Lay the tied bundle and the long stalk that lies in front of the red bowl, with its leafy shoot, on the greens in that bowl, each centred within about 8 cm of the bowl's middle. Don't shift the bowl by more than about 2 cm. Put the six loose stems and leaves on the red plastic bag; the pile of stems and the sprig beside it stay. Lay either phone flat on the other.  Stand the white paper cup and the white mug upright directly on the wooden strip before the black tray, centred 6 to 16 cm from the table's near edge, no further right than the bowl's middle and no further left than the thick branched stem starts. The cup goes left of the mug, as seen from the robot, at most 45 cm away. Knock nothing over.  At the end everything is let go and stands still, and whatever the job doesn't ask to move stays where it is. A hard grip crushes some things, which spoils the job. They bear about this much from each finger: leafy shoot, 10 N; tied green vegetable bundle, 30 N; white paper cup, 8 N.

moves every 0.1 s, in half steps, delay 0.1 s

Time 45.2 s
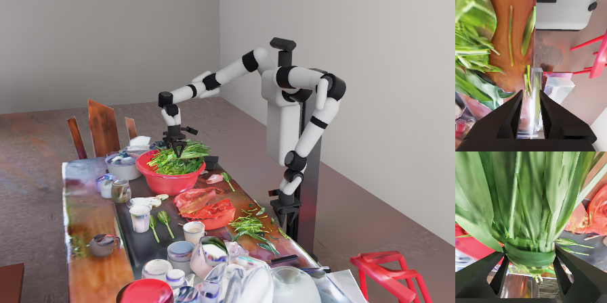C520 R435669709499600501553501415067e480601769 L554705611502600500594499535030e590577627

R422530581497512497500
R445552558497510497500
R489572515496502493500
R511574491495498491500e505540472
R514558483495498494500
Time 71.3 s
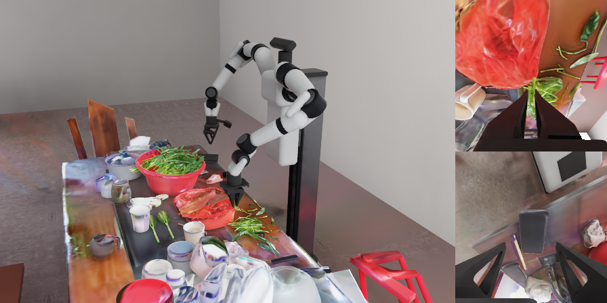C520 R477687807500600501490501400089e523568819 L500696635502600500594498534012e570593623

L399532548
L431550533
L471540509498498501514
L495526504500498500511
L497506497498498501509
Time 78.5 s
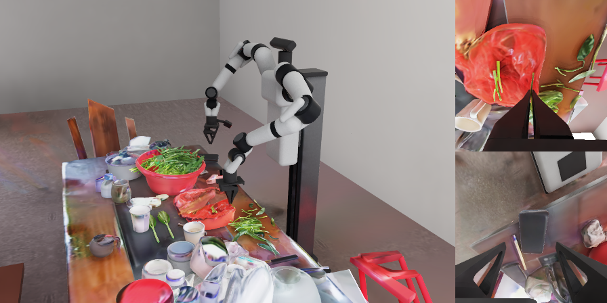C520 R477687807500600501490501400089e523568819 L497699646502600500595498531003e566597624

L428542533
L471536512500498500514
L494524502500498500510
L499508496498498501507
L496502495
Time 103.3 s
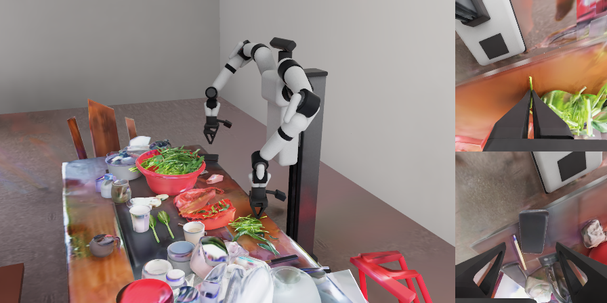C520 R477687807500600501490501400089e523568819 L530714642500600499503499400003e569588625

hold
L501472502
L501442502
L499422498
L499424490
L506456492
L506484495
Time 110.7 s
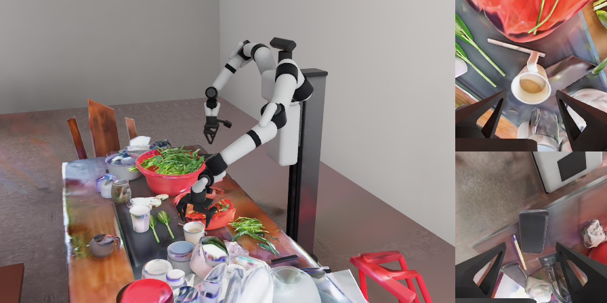C520 R477687807500600501490501400089e523568819 L469699601488599503594512469090e540604632

L489514502
L488516505498500494500
L493522504495502485500
L501524504494502481500
L508526509496500480500
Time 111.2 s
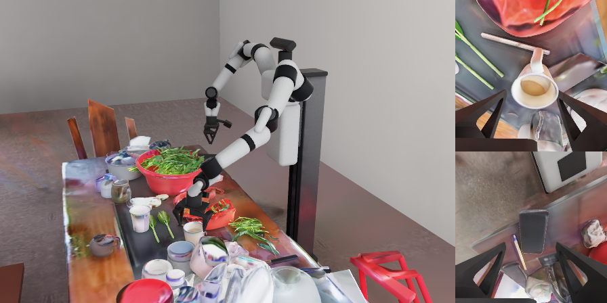C520 R477687807500600501490501400089e523568819 L467702600495600500595505469090e535608635

L507516508498500489494
L507510505499500496494
L504502499500500500488
L499496493498498501488
L499496493498498501488
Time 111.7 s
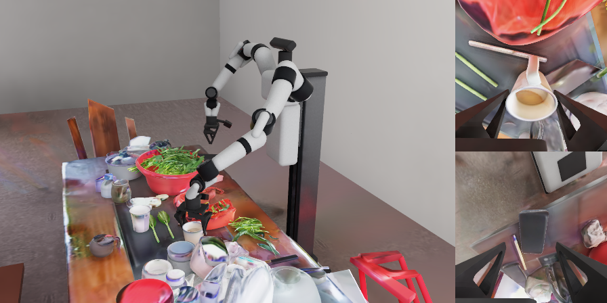C520 R477687807500600501490501400089e523568819 L469705602501600499595499468077e532611637

L499496493500498503488
L500498494500498500494
L500498494500498500494
L500480497499500498494
L500464500500500500504
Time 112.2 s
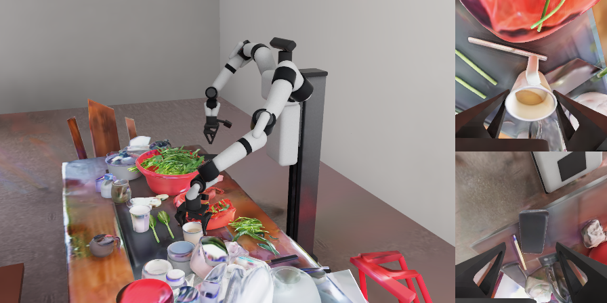C520 R477687807500600501490501400089e523568819 L470705602502600500595498468077e533609637

L492428494
L488400484
L485394479497498505500
L487406482495498504500
L489448494
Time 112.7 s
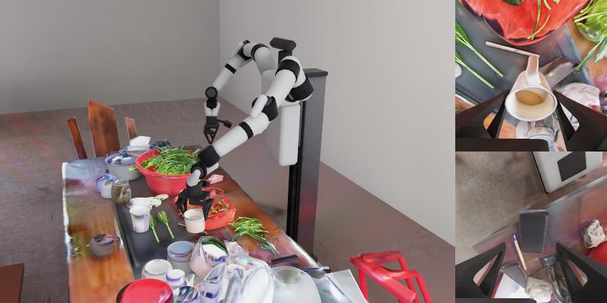C520 R477687807500600501490501400089e523568819 L470687601501600500595499470077e535596635

L493480498
L496494501e506502495
L497496500
L499496498
L500496497
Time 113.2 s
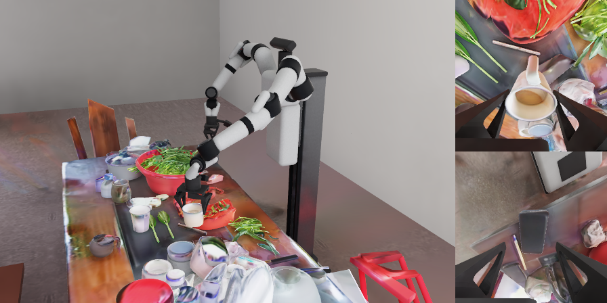C520 R477687807500600501490501400089e523568819 L470686602501600500595499470077e536594634

L499496498
L497496500
L496498501
hold
hold
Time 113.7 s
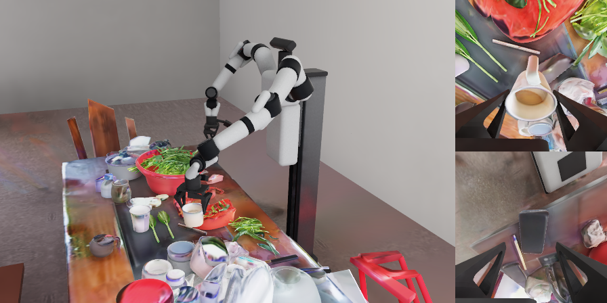C520 R477687807500600501490501400089e523568819 L469686601501600499595499470077e538592633

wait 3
L515494532
L528486566
L538480594
L537472592500496506500
L542478598500496506500
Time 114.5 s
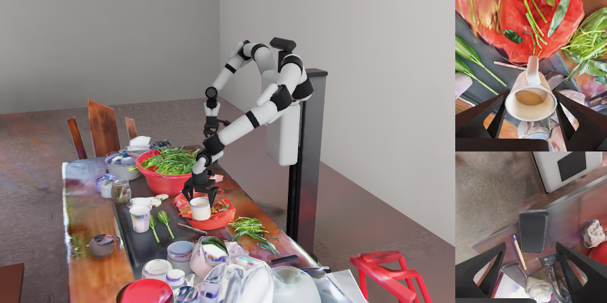C520 R477687807500600501490501400089e523568819 L478684622502600499595498470077e548584631

L546488603
L547494607501496502500
L544494607
L543494608
L544494610500498503500
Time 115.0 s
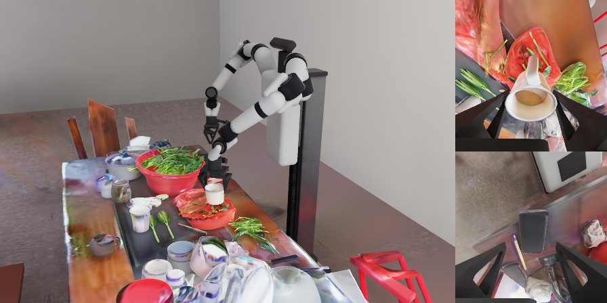C520 R477687807500600501490501400089e523568819 L490684648502600499596498472077e555576630

L545496611
L545498614501498502500
L541510612
L541520612501500502500
L531546579
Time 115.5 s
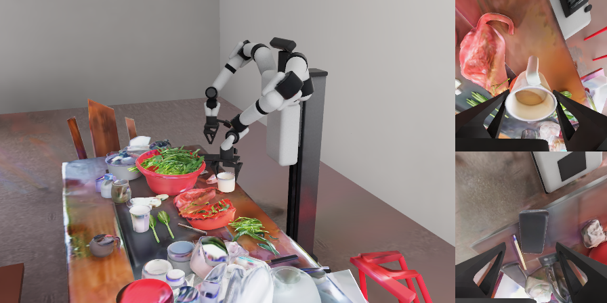C520 R477687807500600501490501400089e523568819 L499684674498600498597501475077e552578631

L527570553
L515578521e473570502
L504576505e480566501
L505556503
L498534507
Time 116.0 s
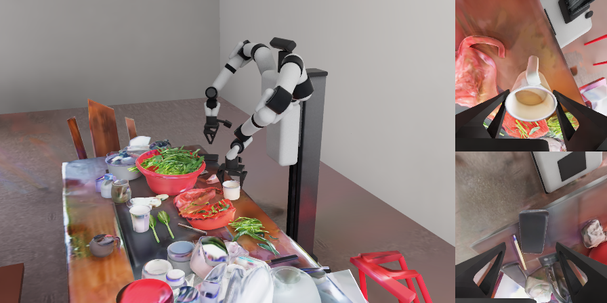C520 R477687807500600501490501400089e523568819 L505701680502600499597498475077e545590632

L495516507
L495512504
L497508500500500500514
L498504504500500500514
L498502504501500502510
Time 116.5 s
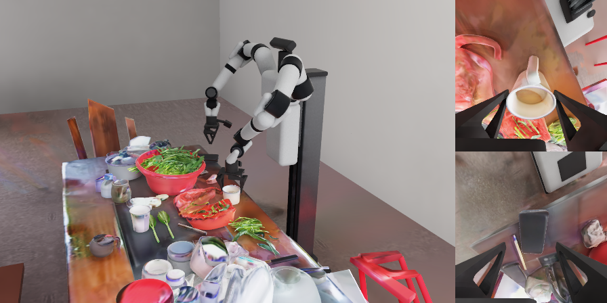C520 R477687807500600501490501400089e523568819 L504703681501600499597499475089e544593633

L501504502
L501504502
L501504502
hold
hold
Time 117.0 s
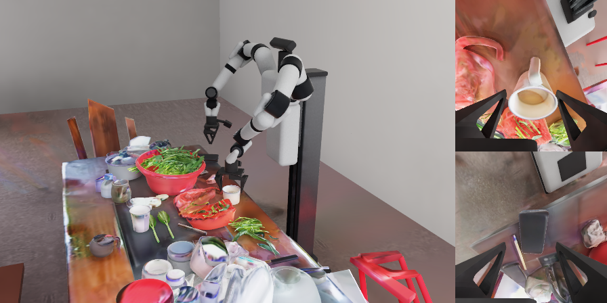C520 R477687807500600501490501400089e523568819 L504703681500600500597500475090e545591633

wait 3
L501466502
L501430502
L481404484506488500500
L460400460508472501500
L432428430514450504500
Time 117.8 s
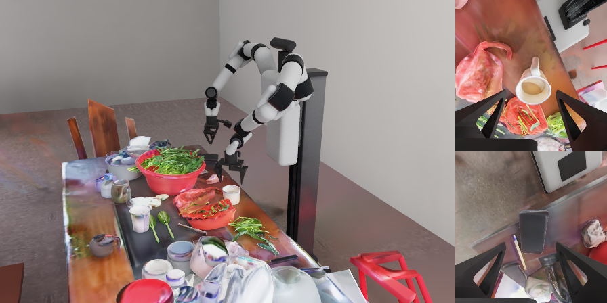C520 R477687807500600501490501400089e523568819 L500688680500600505599501483090e549586631

L420460419522436505500
L419480414527430503500
L426488414527430501500
L420488419527430503500
L415492420525430505500
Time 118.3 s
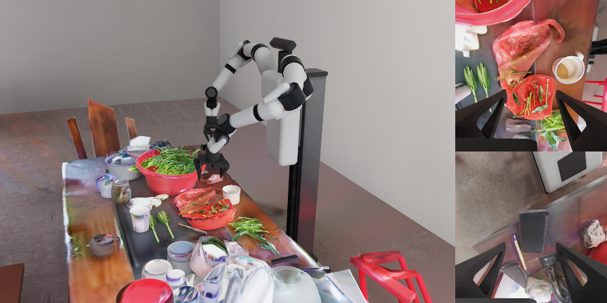C520 R477687807500600501490501400089e523568819 L476678660485596523591504542090e555587627

L421506423522432513500
L422514430520434523500
L424524442518438527500
L421528444516438531500
L418532444516438534500e489590509
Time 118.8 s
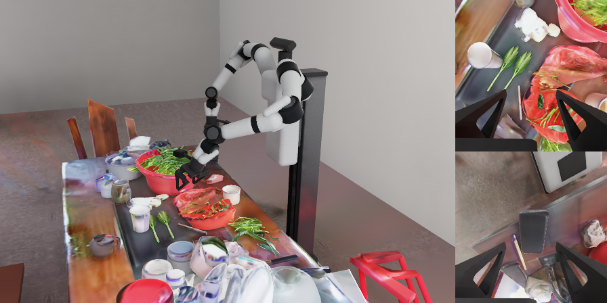C520 R477687807500600501490501400089e523568819 L453679639450585518548509587090e553600626

L419534448517438533500e482598518
L421546463516440531500
L418550475516440531500
L425548496516450528500
L431544506517458525500
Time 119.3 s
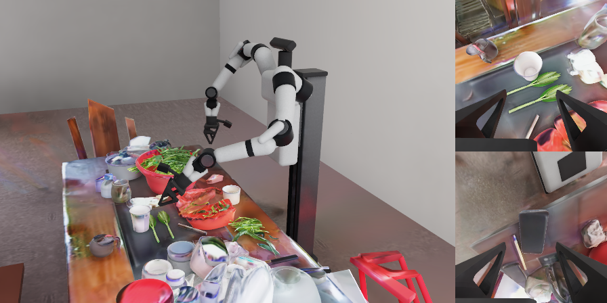C520 R477687807500600501490501400089e523568819 L432688626424565492493505600090e547621633

L461526510509476513500
L485508513504494505500
L494496505
L496494501
L496492501
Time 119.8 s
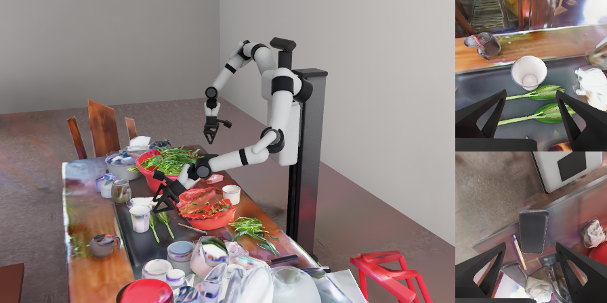C520 R477687807500600501490501400089e523568819 L428693627422561486482500598090e540629641

L496492501
hold
L475508492
L453522482
L444518490
L441506505
L444498509
L446496507
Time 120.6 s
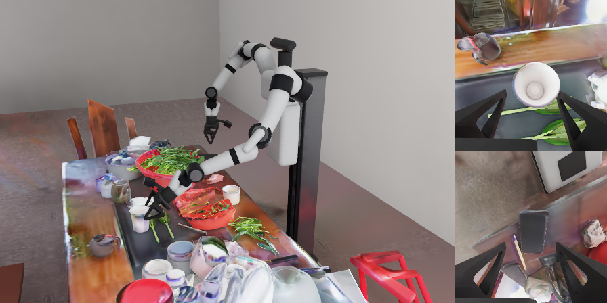C520 R477687807500600501490501400089e523568819 L417698621422561485482501598090e529627649

L465496512
L482496528
L489494518
hold
hold
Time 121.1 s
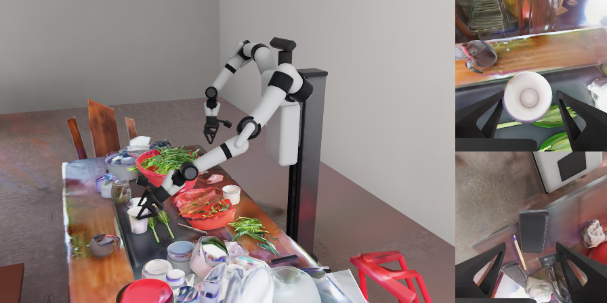C520 R477687807500600501490501400089e523568819 L413697622422561486482501598090e520623656

L498498504
hold
hold
hold
hold
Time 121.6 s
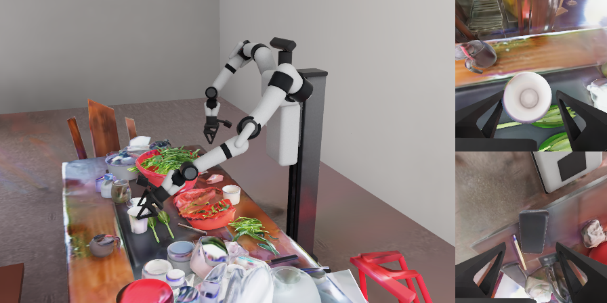C520 R477687807500600501490501400089e523568819 L413697623422561486483500598090e520623656

L498502491
L494506484
L498510494500500497495
L503518519503502497495
L501512520503502497495
L504506502502500499495
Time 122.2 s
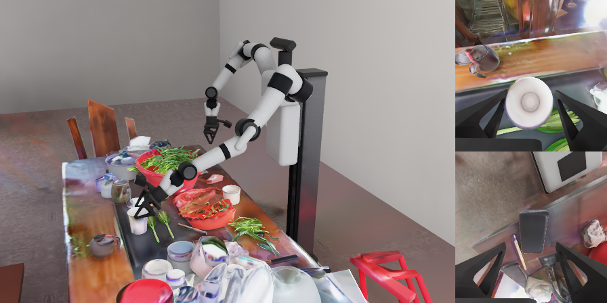C520 R477687807500600501490501400089e523568819 L411696622421560487484500599084e519624658

L505504493499498498495
L505504496499500498495
L502502499500500500495
hold
hold
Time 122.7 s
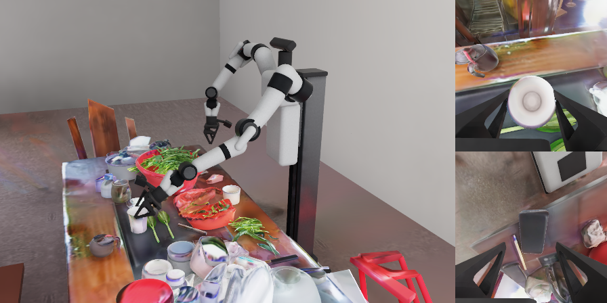C520 R477687807500600501490501400089e523568819 L411696621421560486483501599075e520624657

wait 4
L503484503
L507484502
L517472483
L534440481
L554416483
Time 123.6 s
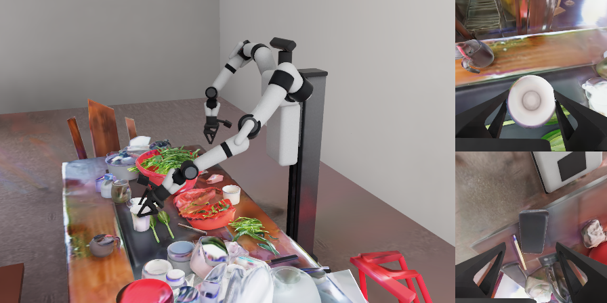C520 R477687807500600501490501400089e523568819 L416691626421561489484498599075e526618649

L558412479
L557430472496496498500
L533464483
L512488492
L498494501
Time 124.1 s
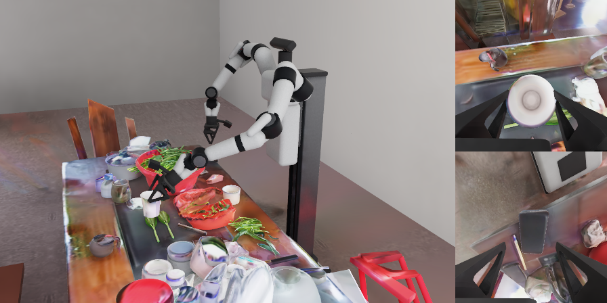C520 R477687807500600501490501400089e523568819 L425680623421560486483500599075e538613635

L498496501
L498496501
hold
L498496501
hold
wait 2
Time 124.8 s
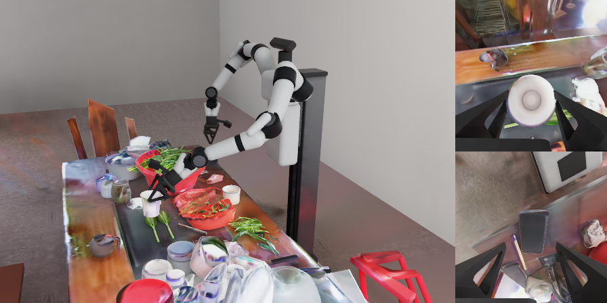C520 R477687807500600501490501400089e523568819 L425680623422560486483500598075e541611634

hold
L532490510500512500500
L562482520500526500500
L595478516498536501500
L612476507497538503500
L621484515497534500500
L618488520497530500500
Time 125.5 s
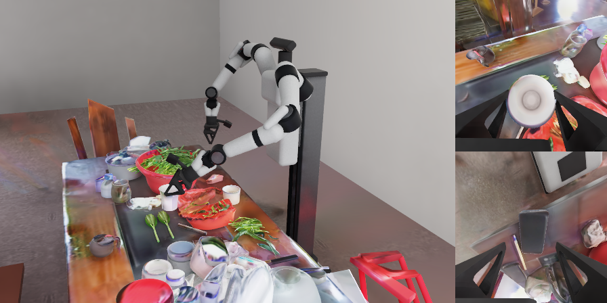C520 R477687807500600501490501400089e523568819 L448677631422561510512499599075e558601626

L614492526498530501500
L617496526498528501500
L617498526498528501500
L618500530498530501500
L618500530500530500500
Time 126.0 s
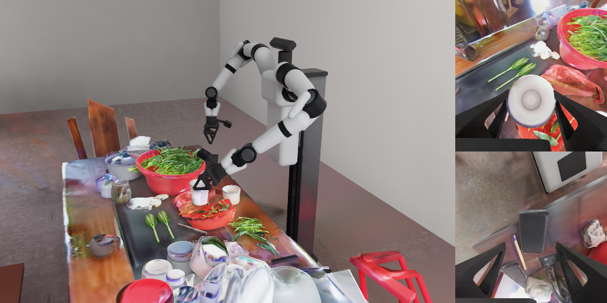C520 R477687807500600501490501400089e523568819 L476674640426560530538501592075e576587623

L622504532502530499500
L620502532500530500500
L619502535500528500500
L611516534500528500500
L603530531499530498500
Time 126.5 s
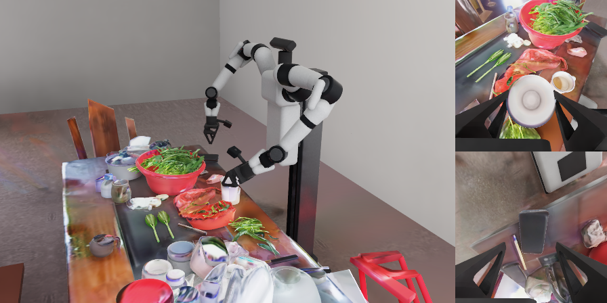C520 R477687807500600501490501400089e523568819 L505676649436560548560501580075e587579625

L569554522500518497500
L542572512
L519576510
L507568518
L501548510
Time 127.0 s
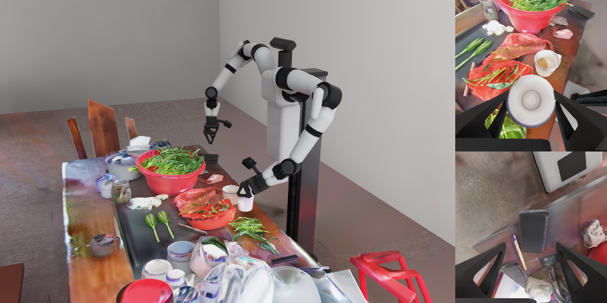C520 R477687807500600501490501400089e523568819 L516692652441562553566499575075e586585625

L497530505
L498516504
L498512504
L501506504
L503506503
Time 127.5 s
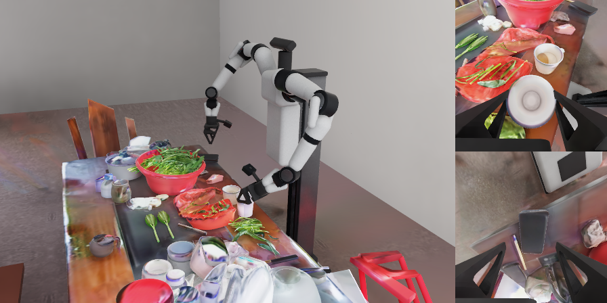C520 R477687807500600501490501400089e523568819 L516695652441561553566499575075e584590624

L503506503
L503506503
L503506503
L503506503
L503504503
L503504503
L503504503
L503504503
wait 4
L500502500
L500504500
L500504500500500500516
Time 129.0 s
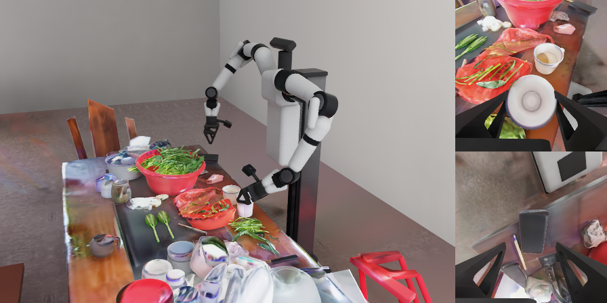C520 R477687807500600501490501400089e523568819 L516696653441560553567500574075e584591624

L502504499500500500516
L499498498501500502509
L496494498
L496492498
L494492500
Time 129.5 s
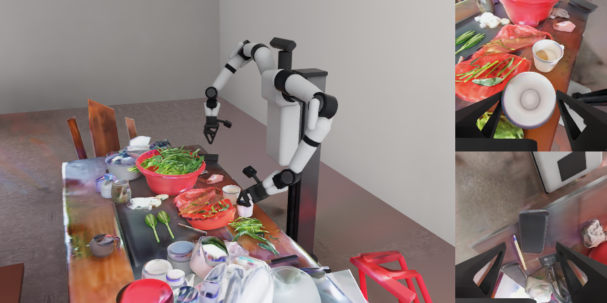C520 R477687807500600501490501400089e523568819 L517698653442561554567499574090e584591624

L508478488
L522468476
L534456463
L535446464
L535432464
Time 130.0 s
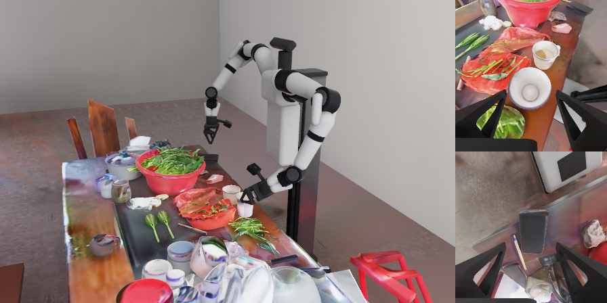C520 R477687807500600501490501400089e523568819 L522691648441560554567499574090e587584625

L537424460
L531430463
L525440468
L514466485
L503484497
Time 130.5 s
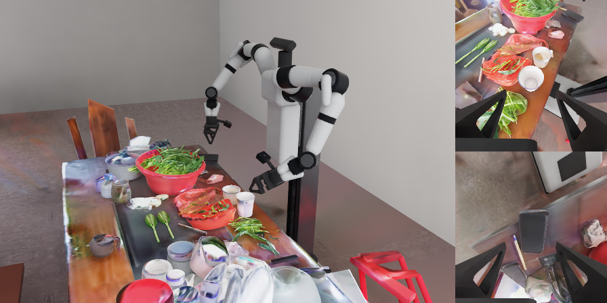C520 R477687807500600501490501400089e523568819 L529677640441561553567500574090e593572629

L500496503
L497496503
L498496501
L498496501
L498496501
L498496501
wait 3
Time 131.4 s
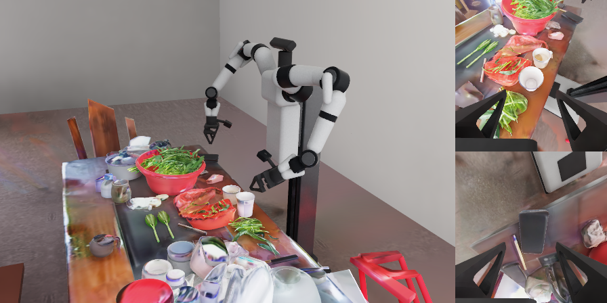C520 R477687807500600501490501400089e523568819 L529676640441561553567499574090e593571629

hold
hold
hold
hold
hold
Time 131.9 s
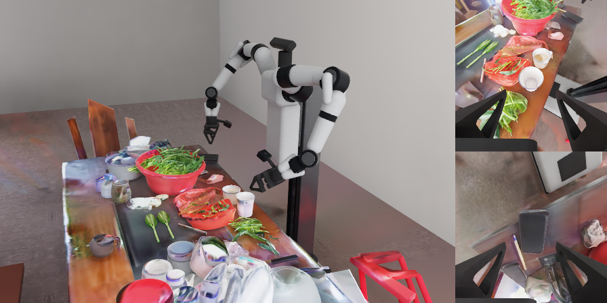C520 R477687807500600501490501400089e523568819 L529676641441560553567499574090e593571629

hold
hold
hold
hold
hold
